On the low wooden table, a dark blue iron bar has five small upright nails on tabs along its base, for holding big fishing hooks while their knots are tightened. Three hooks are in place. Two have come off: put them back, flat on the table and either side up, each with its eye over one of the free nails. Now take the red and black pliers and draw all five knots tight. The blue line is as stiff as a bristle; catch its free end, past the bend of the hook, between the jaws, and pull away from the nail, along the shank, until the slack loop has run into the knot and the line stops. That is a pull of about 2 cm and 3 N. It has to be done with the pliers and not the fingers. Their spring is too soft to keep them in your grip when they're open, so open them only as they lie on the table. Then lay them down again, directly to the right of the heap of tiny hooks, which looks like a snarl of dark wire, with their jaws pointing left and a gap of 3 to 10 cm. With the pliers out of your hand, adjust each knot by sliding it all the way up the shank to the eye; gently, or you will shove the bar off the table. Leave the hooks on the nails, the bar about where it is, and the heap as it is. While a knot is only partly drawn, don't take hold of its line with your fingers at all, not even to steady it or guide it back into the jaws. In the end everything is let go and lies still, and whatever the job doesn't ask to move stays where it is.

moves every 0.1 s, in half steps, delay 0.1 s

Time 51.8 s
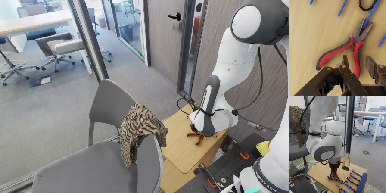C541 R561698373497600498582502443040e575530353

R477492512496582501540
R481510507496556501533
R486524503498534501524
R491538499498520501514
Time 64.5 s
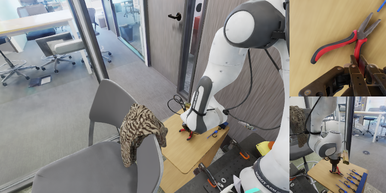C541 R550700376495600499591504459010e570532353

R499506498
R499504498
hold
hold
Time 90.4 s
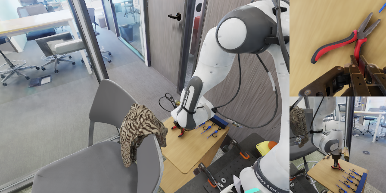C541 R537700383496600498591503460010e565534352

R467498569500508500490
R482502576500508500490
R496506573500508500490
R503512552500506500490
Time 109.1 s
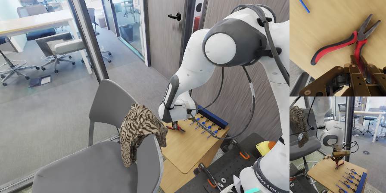C541 R524699390496600499483498401010e552536344

R483504519494634500490
R485508522494634500490
R486512526495634498490
R489516529495632498490
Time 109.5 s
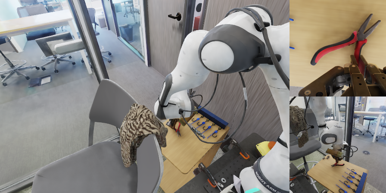C541 R523698391496600498424496435010e547536340

R489518529495628498490e459532487
R491520529495614498490e463532492
R495522529497602497490
R497520529497584499490
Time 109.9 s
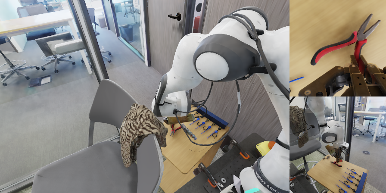C541 R522697393496600498400496493010e543537336

R497520527497570499490
R495522521497550499490
R496524518499534498490
R495524517500520500490
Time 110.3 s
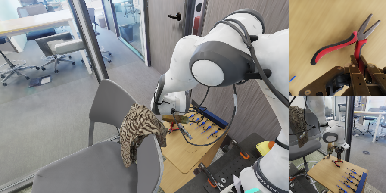C541 R522697395496600498404497527010e541538334

R496522514500512500490
R496520514500506500490
R496518514
R496518512
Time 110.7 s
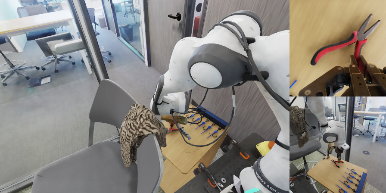C541 R522698396496600498406497533010e540539334

R498516511
R498514507
R499508504
hold
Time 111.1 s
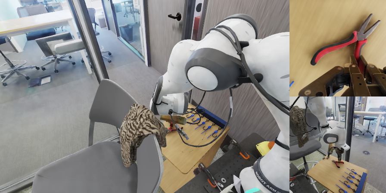C541 R522700397496600498406497534010e539541335

hold
R499496498
R499494498
R501496497
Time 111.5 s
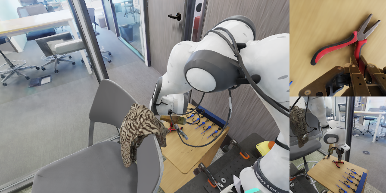C541 R522701397496600498406497534010e538542335

R501496497
R501496497
R501496497
R501496497
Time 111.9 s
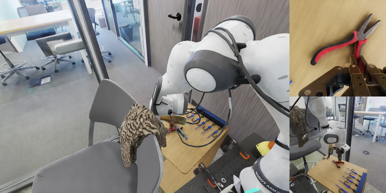C541 R522701397496600498406497533010e538542335

R501496497
R501496497
R501496497
R501496497
R501496497
R501496497
R501496497
R503498497
R503498497
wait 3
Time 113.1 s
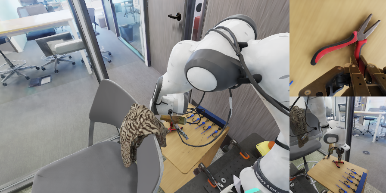C541 R522700397496600498406497533010e539542335

hold
hold
R500500500500500500518
R500500500500500500518
R500488500500500500518
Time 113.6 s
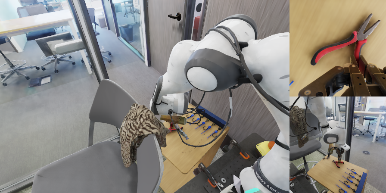C541 R522700397496600498406497533015e539541335

R501476502500500500508
R503458501
R504446499
R508452497499492498500
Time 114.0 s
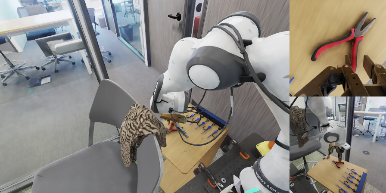C541 R522697398495600498406496534028e540539334

R509464497501488497500
R522482501501470497500
R532496506503454497500
R546504518503432497500
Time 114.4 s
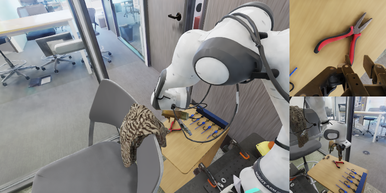C541 R523691398494600498403495526028e543535333

R557506529506414498500
R564506537506396500500
R570504543507384502500
R571504545509376501500
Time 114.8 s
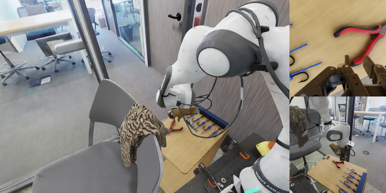C541 R531692401496600497402495482028e547534338

R571504545510372503500
R568504544510370503500
R566506543510370503500
R566506543511370502500
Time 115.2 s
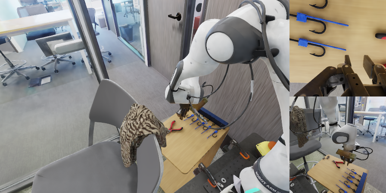C541 R543693407496600496433494426028e557533346

R564506543511370502500e584502553
R563508541511374502500e585504549
R561508540510376503500
R553506537508392504500
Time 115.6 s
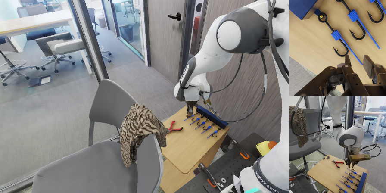C541 R554694412496600496492496400028e568533354

R542506534508404504500
R525510529508426504500
R512514528508442504500
R500526523507462502500
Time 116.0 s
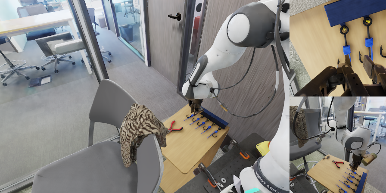C541 R563694415496600496538498407028e577533357

R493538522507478502500
R488538519504488501500
R487538517504494501500
R488534519504496501500
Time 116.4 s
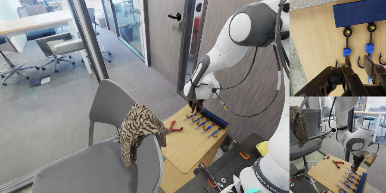C541 R564695415496600496548498412028e579534358

R487528524504498501500
R489526523
R490524525
R492522520
